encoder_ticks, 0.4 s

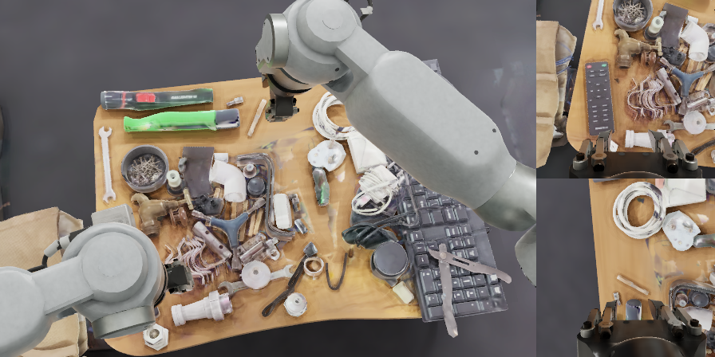R joints -1 74 -24 75 143 44 81, 614 -11 109, 28 15 -95, -96 2 -28, 43. L joints -18 -31 68 -126 -152 7 -73, 345 166 94, 16 -3 -99, 17 -98 6, 50. Camera 127 47 1009, 37 -5 -93, -12 -99 0
2034,2894,1770,2899,3680,2548,2967,43,1846,1697,2826,612,314,2131,1215,50

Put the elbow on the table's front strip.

2023,2796,1790,2978,3709,2499,2997,44,1850,1634,2794,706,240,2044,1209,50
